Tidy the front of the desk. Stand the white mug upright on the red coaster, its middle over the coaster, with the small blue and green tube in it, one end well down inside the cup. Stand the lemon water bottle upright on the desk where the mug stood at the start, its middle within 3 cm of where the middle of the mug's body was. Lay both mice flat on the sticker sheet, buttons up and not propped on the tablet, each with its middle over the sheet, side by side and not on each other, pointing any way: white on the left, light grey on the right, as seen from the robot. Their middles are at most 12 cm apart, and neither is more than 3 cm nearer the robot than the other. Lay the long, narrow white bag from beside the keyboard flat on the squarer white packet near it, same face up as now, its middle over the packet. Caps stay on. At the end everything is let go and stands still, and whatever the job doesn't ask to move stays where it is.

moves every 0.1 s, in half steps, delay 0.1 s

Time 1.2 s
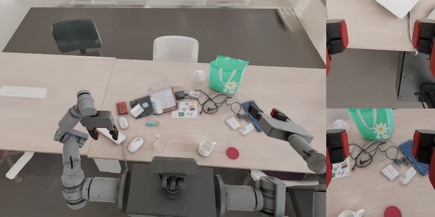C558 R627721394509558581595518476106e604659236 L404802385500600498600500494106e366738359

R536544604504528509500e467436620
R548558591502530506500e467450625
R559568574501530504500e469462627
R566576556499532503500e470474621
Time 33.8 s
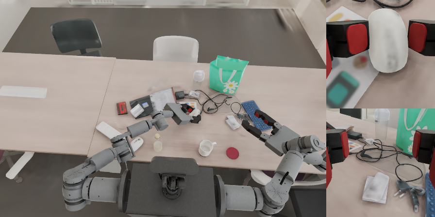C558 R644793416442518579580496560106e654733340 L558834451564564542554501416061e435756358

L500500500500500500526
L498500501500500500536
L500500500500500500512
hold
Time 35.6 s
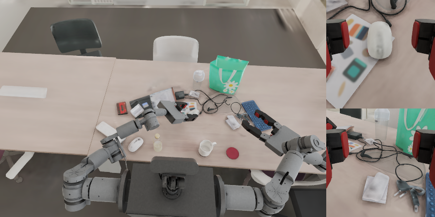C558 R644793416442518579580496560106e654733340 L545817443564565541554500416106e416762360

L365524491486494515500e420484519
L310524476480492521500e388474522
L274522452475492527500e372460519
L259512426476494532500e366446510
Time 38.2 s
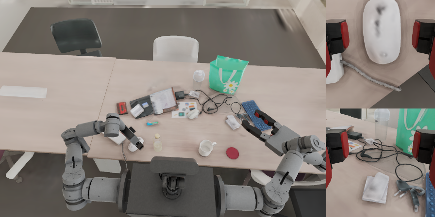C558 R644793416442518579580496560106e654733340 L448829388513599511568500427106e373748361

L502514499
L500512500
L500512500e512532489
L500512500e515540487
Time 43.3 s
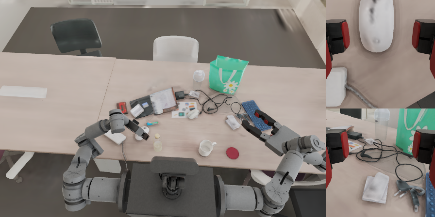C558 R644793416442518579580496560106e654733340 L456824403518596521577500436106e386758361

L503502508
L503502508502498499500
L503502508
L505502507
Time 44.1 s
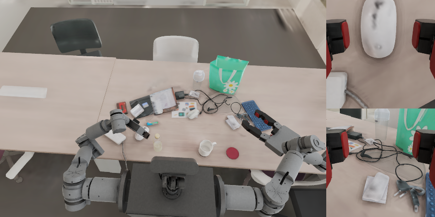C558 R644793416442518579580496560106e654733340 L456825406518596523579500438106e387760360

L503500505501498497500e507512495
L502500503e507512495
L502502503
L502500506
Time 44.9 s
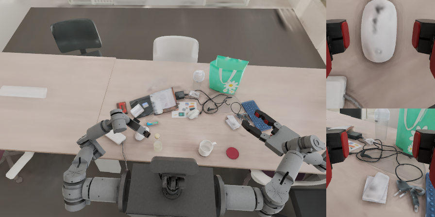C558 R644793416442518579580496560106e654733340 L457825408519595524580500439106e388761359

L503500505
hold
hold
hold
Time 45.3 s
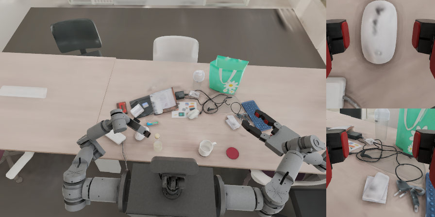C558 R644793416442518579580496560106e654733340 L457826408518595524580500440106e388761359

hold
L499512503
L499524506
L501522504
L499516503
L501512502
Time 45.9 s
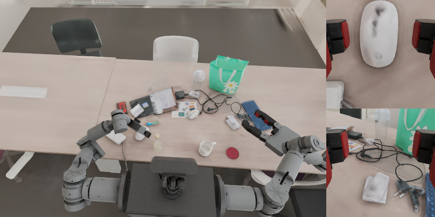C558 R644793416442518579580496560106e654733340 L458829409519595524580499440106e387763358

L501512502
L501514502
L501514502e506516491
L501512502e509516492
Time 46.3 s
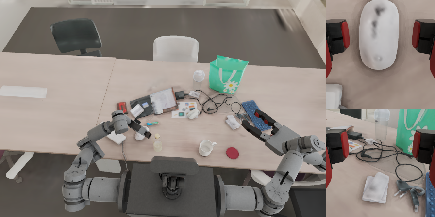C558 R644793416442518579580496560106e654733340 L458832410519595524580500439106e387764357

L503512501
L501512502
L501514502
L501514502
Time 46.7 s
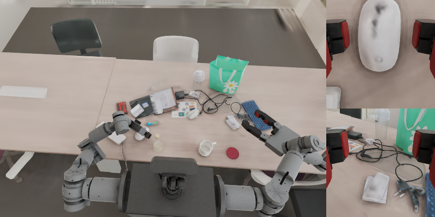C558 R644793416442518579580496560106e654733340 L458834410519595524580500440106e388766356

L501508502500500500460
L500502500500500500460
L500500500500500500460
L498500501500500500460
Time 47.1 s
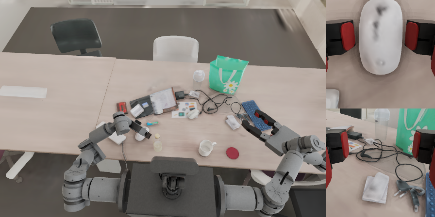C558 R644793416442518579580496560106e654733340 L459835410519595524580499440056e388767356

L500500500500500500460
L500500500500500500465
L500500500500500500470
L500500500500500500470
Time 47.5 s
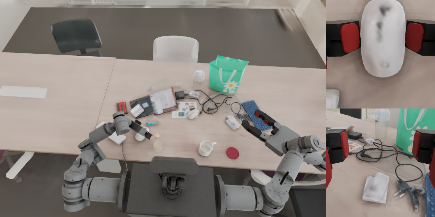C558 R644793416442518579580496560106e654733340 L459835410519595524580499440042e388766356

L500500500500500500470
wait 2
L500492500
L500484500
L502456513
L505432525
L510426542
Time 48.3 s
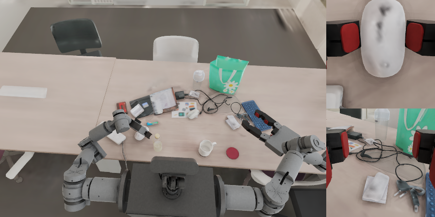C558 R644793416442518579580496560106e654733340 L458828412518595524580500440042e390762359

L513436550
L508462533
L504486509
hold
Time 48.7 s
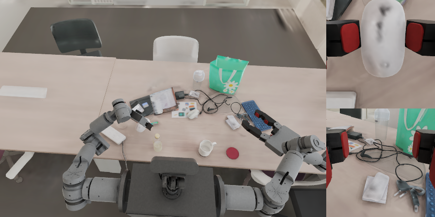C558 R644793416442518579580496560106e654733340 L460819420519595525580499440042e393755364

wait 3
L509502503e503502501
L535506512502504496490e511500502
L568508524502510492490e521500502
L599510534503514486490e535496505
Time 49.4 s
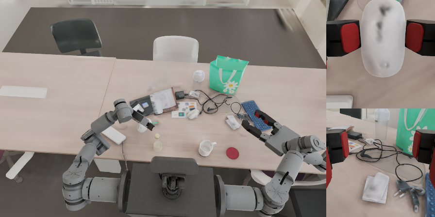C558 R644793416442518579580496560106e654733340 L467821421522595524578498437042e397754364

L622510542504516485490e543494506
L635510550506516484490e552490508
L639510557509518482490e555488506
L639510560513518484490e556488503
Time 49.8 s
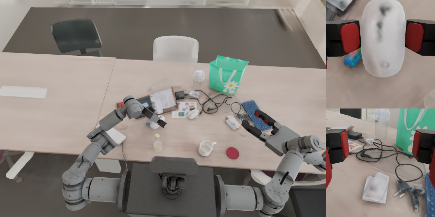C558 R644793416442518579580496560106e654733340 L494824431536590524569492428041e406752365

L632508560514516485490e560484502
L623502558515516487490e559484501
L606502555516514489490e553484500
L590500549518514490490e545486498
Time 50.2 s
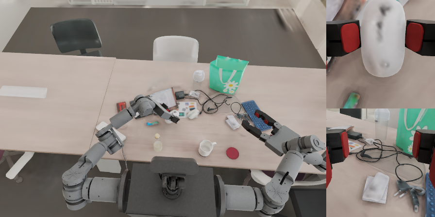C558 R644793416442518579580496560106e654733340 L519825444547583529559494420041e418750366

L570500541515510494490e539488497
L551498531512506496490e529488497
L530496518508504497490e516492499
L510498508e506498498
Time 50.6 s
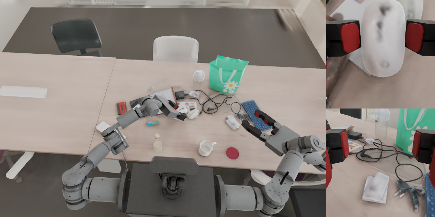C558 R644793416442518579580496560106e654733340 L530825450552579533554499416041e424748365

hold
hold
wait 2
L499512498
L499524498
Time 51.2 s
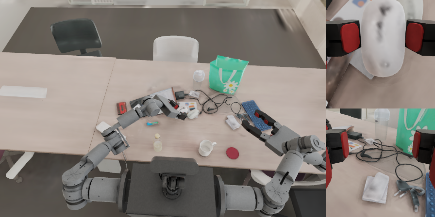C558 R644793416442518579580496560106e654733340 L530826450552579533554500416041e424748365

L499530496
L501520497
L501520497
L500524500
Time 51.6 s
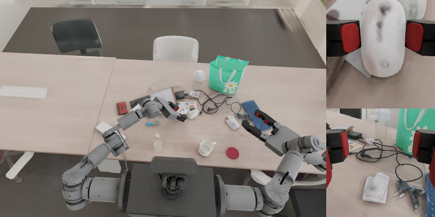C558 R644793416442518579580496560106e654733340 L529831450551579533555500416041e424751364

L501520502
L500514500
L500506500500500500540
L500502500500500500540
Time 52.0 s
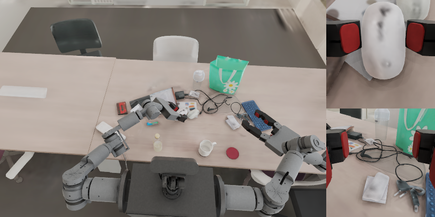C558 R644793416442518579580496560106e654733340 L530833451552578534555500416038e424751364

L502500499500500500540
L500500500500500500528
L499502498500500500536
L500500500500500500513
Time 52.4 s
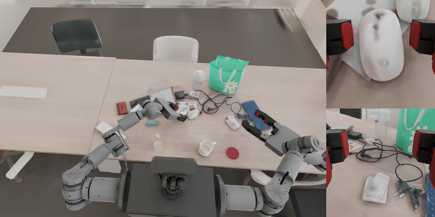C558 R644793416442518579580496560106e654733340 L531833450553578534554500416101e424752364

hold
L500498500500500500506
L492492496
L484484491
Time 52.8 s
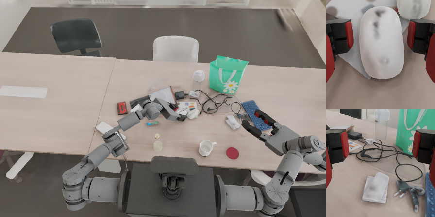C558 R644793416442518579580496560106e654733340 L530833450552579533554500416093e422753364

L469460483502504496515
L452438477503508493506
L444430478504510492500
L447426480504510492500
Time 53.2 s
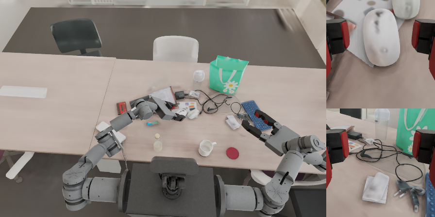C558 R644793416442518579580496560106e654733340 L522821446557575533550500413106e410755364

L450426481504508492500
L451422483503508491500
L472456491503506493500
L491490497
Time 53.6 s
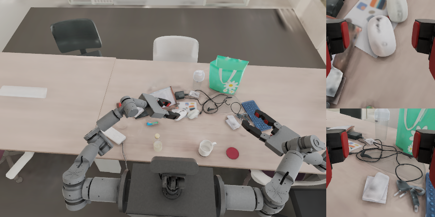C558 R644793416442518579580496560106e654733340 L512807443563571532546500411106e398755364

hold
hold
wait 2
L491506497e496504498
L464524491496502498500e475524485
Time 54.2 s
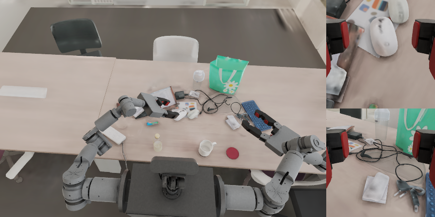C558 R644793416442518579580496560106e654733340 L513807442563571531545500411106e394757362

L429546481493506493500e452546465
L396562473493506490500e430564444
L372566467498506490500e417568429
L360558463500508490500e414562418
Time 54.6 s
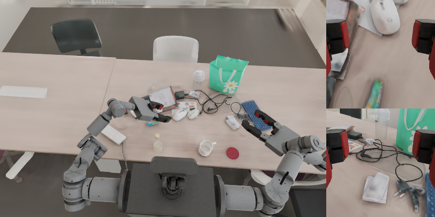C558 R644793416442518579580496560106e654733340 L493818437569568526540494409106e383767353

L358548464507506493500e422550415
L372536467511506495500e429538418
L397526471509504499500e446522436
L436512481506502501500e468510461
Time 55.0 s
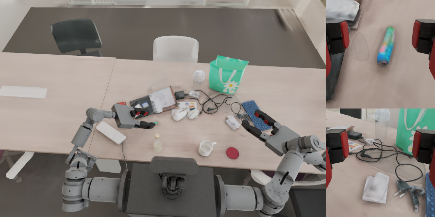C558 R644793416442518579580496560106e654733340 L465827431572564527536498407106e370775339

L477504492e487504485
hold
hold
hold
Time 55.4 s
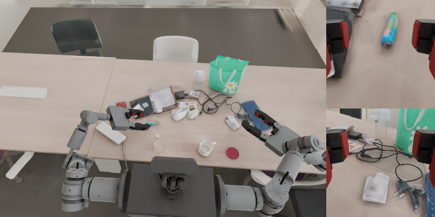C558 R644793416442518579580496560106e654733340 L462827430572564528536500407106e368776336

hold
L515502526507500503500e514502510
L547498575520500508500e542504529
L557492585525500507500e550504533
L532490546515500504500e526502516
L510498510
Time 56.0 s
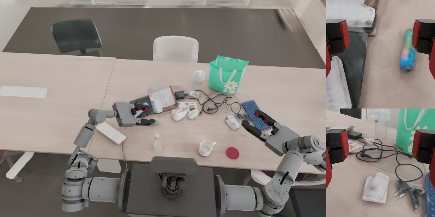C558 R644793416442518579580496560106e654733340 L472825442570562535535513407106e373777340

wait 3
L500502500
L500504500
L500504500
L500506500
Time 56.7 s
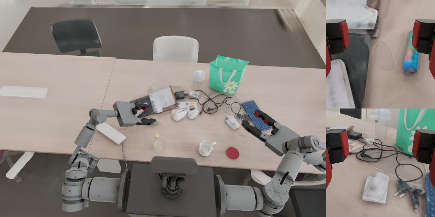C558 R644793416442518579580496560106e654733340 L472826442569563535535513407106e374777340

L500506500
L500506500
L500504500
hold
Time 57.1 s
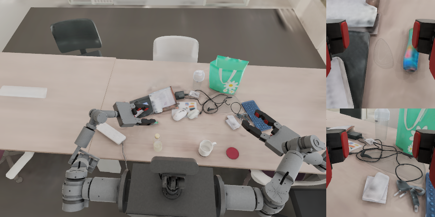C558 R644793416442518579580496560106e654733340 L471827442569563535535513407106e374777340

L500504500
L500506500
L500506500
L500504500
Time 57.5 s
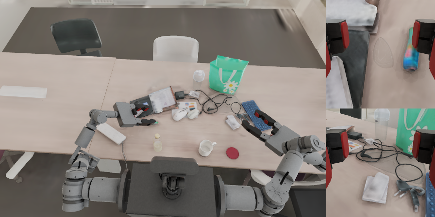C558 R644793416442518579580496560106e654733340 L471828442569563535535513407106e374777340

L500504500
L500506500
L500506500
L500504500
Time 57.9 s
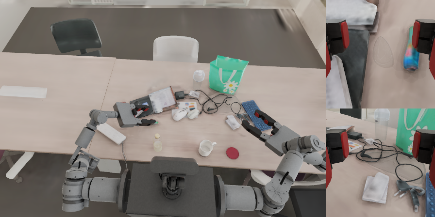C558 R644793416442518579580496560106e654733340 L471829442569563535535513407106e374778339

L499506498
L500504500
L500504500
L500506500
